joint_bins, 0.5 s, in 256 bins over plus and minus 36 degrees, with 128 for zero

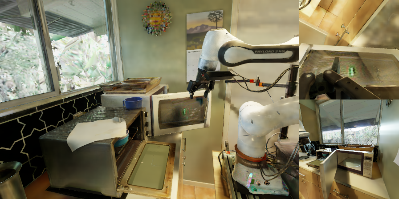R joints -8 -72 1 -155 -9 99 43, 247 -73 304, 21 -21 -96, 77 63 3, 89. Camera 214 749 498, 35 -91 -24, -93 -35 -5

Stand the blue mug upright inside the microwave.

105 146 151 132 200 163 33 254
